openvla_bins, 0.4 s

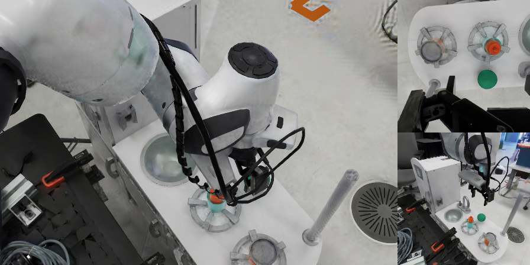R 73 77 925, -1 51 86, -54 -73 43, 87. Camera 1124, 0 -51 -86

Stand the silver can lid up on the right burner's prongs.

128 127 128 128 128 128 255
